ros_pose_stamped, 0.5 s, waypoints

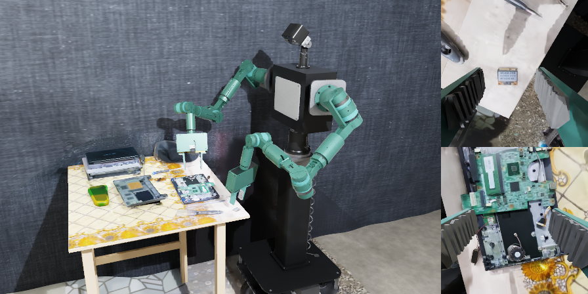R 497 -62 104, 7 33 -94, 98 -20 0, 73. L 384 233 51, 10 -20 -97, -88 -48 1, 52. Camera 991 1676 867, -32 -88 -34, -94 34 0
right_pose: {position: {x: 0.4966, y: -0.0623, z: 0.1045}, orientation: {x: -0.764, y: -0.622, z: -0.131, w: 0.108}}
right_gripper: {position: 0.0729}
left_pose: {position: {x: 0.3839, y: 0.2325, z: 0.0512}, orientation: {x: 0.854, y: -0.507, z: 0.097, w: 0.062}}
left_gripper: {position: 0.0520}

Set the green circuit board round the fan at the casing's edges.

right_pose: {position: {x: 0.4484, y: 0.0345, z: 0.0873}, orientation: {x: -0.706, y: -0.683, z: -0.126, w: 0.137}}
right_gripper: {position: 0.0733}
left_pose: {position: {x: 0.3839, y: 0.2324, z: 0.0512}, orientation: {x: 0.854, y: -0.507, z: 0.097, w: 0.062}}
left_gripper: {position: 0.0502}
